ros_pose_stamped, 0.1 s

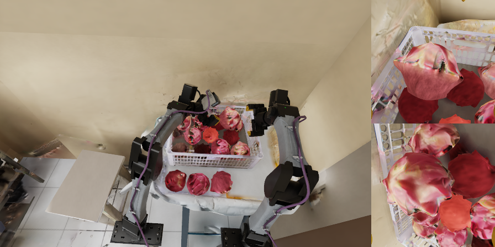R 453 -247 245, 53 26 -81, -82 -11 -57, 92. L 494 -82 257, 32 -84 -43, -95 -31 -11, 93. Camera -93 40 885, 62 2 -78, 5 -100 2
right_pose: {position: {x: 0.4528, y: -0.2466, z: 0.2453}, orientation: {x: -0.735, y: 0.604, z: -0.129, w: 0.281}}
right_gripper: {position: 0.0918}
left_pose: {position: {x: 0.4935, y: -0.0817, z: 0.2574}, orientation: {x: 0.666, y: -0.521, z: 0.457, w: 0.275}}
left_gripper: {position: 0.0929}

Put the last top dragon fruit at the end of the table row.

right_pose: {position: {x: 0.4662, y: -0.2444, z: 0.2520}, orientation: {x: -0.740, y: 0.587, z: -0.157, w: 0.288}}
right_gripper: {position: 0.0930}
left_pose: {position: {x: 0.5026, y: -0.0870, z: 0.2279}, orientation: {x: 0.673, y: -0.516, z: 0.447, w: 0.284}}
left_gripper: {position: 0.0930}
